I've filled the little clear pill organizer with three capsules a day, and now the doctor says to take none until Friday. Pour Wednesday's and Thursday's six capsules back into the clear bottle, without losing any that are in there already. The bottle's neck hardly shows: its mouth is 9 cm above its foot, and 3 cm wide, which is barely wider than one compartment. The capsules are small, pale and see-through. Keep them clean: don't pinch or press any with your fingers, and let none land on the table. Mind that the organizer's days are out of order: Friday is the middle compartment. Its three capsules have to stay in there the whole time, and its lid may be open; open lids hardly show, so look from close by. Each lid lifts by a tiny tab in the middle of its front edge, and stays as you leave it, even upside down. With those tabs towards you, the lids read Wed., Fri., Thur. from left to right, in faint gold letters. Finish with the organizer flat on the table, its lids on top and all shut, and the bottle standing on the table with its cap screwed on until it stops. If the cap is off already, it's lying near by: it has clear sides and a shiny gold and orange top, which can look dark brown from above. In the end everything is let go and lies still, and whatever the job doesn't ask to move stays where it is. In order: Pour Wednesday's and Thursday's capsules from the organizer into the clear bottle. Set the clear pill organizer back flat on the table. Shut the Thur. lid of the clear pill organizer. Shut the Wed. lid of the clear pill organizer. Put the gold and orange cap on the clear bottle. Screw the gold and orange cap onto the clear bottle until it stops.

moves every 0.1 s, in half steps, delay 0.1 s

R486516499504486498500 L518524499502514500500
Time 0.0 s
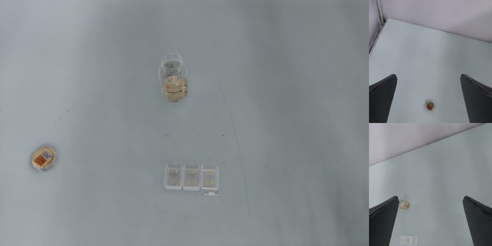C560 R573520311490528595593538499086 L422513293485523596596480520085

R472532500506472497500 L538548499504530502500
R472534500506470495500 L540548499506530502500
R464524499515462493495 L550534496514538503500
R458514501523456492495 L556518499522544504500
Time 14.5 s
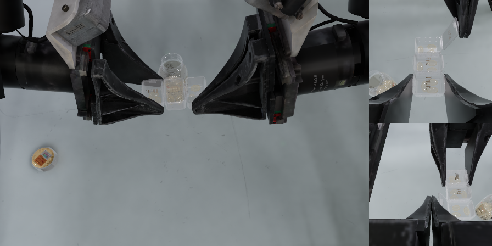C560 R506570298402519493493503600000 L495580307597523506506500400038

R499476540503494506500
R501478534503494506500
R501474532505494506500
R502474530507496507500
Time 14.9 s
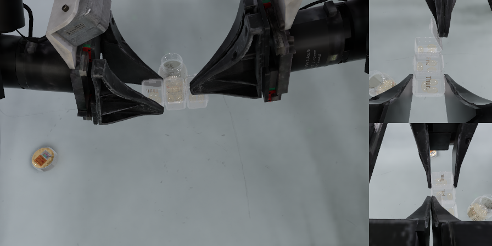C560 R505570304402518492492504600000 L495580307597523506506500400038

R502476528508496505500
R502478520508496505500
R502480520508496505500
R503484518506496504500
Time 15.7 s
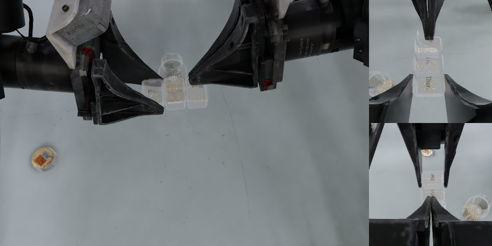C560 R505571308402518491492505600000 L495580307597523506506500400038

R503478512508496505500
R503478510508498505500
R503476510508498505500
R503476510508498505500
R503478510508498505500
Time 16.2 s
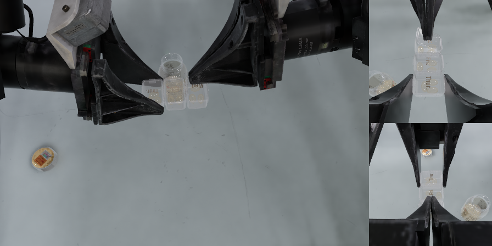C560 R505571308402517491492504600000 L495580307597523506506500400038

R502484506506498502500
R502494500
hold
hold
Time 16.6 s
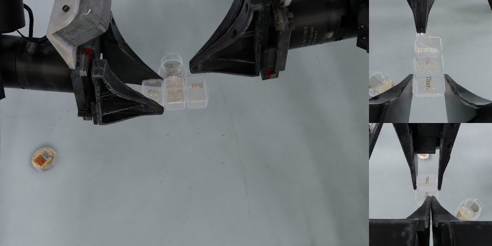C560 R505569310402516491491501600000 L495580307597523506506500400038

hold
hold
hold
hold
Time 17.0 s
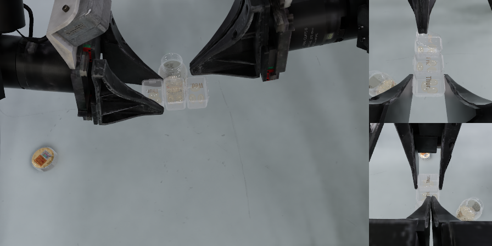C560 R505569309402516490491501600000 L495580307597523506506500400038

hold
hold
R500500500
R500502500
R500504500
hold
R500504500
R500504500
R500504500
R500504500
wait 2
R500504500
R500506498
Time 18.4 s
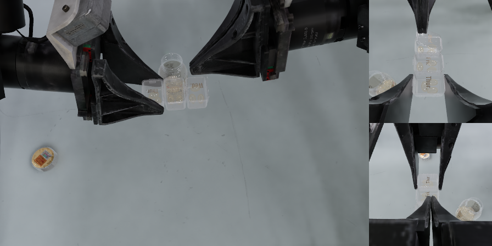C560 R505569310402516491491501600000 L495580307597523506506500400038

R500506498
R500506498
R500506498
hold
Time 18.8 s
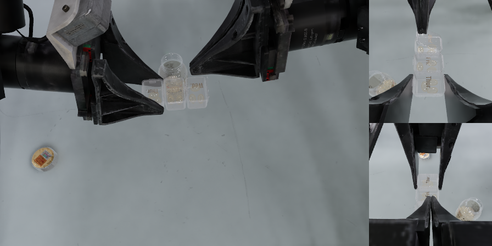C560 R505569310402516491491500600000 L495580307597523506506500400038

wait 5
R500502500
R500504502
R500506500
R500504496
R501502492
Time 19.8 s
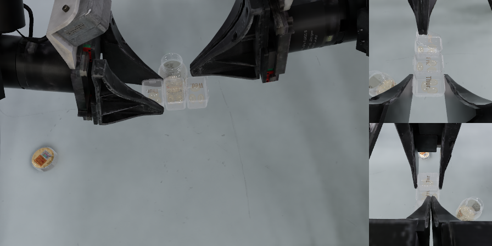C560 R505570309402516491491501600000 L495580307597523506506500400038

R501498490
R501494488
R501488488
R501484486
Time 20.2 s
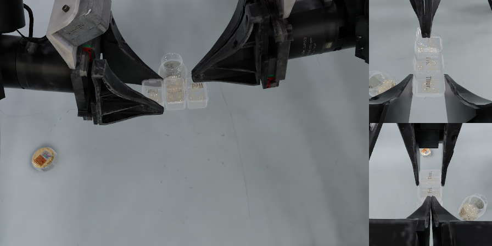C560 R506572308402517491491503600000 L495580307597523506506500400038

R517474489
R535468493
R550464496
R560462497
